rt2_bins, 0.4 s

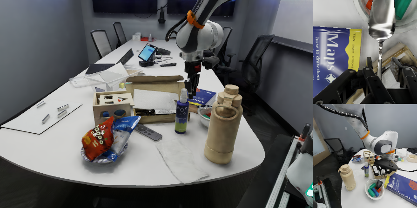R 503 -153 111, -8 -4 -100, -23 97 -2, 34. Camera 78 566 448, 61 -67 -43, -73 -68 2

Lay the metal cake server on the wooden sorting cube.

0 126 128 107 128 129 128 153
